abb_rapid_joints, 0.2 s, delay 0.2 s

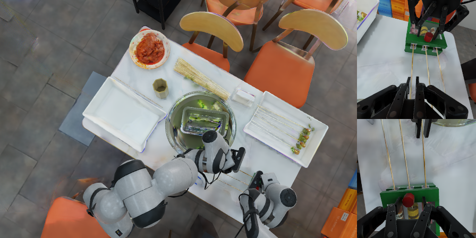R joints 12 0 -14 -151 2 148 -93, 419 -289 93, -3 3 -100, 100 -1 -3, 54. L joints -20 24 -16 -124 -59 147 98, 445 -129 85, -12 -59 -80, -97 -9 21, 16. Camera 352 144 1475, 12 8 -99, 52 -85 0
T_ROB_R: MoveAbsJ [11.8,-0.3,-13.9,-151.1,1.7,148.4,-93.1], vmax, fine, tool0;
T_ROB_R: g_MoveTo 54.2;
T_ROB_L: MoveAbsJ [-19.6,23.5,-15.5,-124.2,-58.8,147.4,98.3], vmax, fine, tool0;
T_ROB_L: g_MoveTo 15.9;

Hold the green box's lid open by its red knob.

T_ROB_R: MoveAbsJ [11.6,-1.8,-14.6,-153.8,8.7,150.9,-105.0], vmax, fine, tool0;
T_ROB_R: g_MoveTo 53.8;
T_ROB_L: g_MoveTo 15.6;
